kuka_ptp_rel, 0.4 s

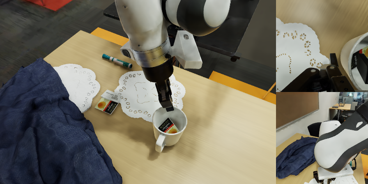R joints 43 38 -29 -117 58 137 30, 545 186 97, -6 30 -95, 86 50 10, 32. Camera 937 309 615, -56 -32 -76, -49 87 -1

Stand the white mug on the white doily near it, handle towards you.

PTP_REL {A1 -0.02, A2 0.32, A3 0.07, A4 0.13, A5 0.26, A6 0.04, A7 -0.18}
GRIP(31.5)
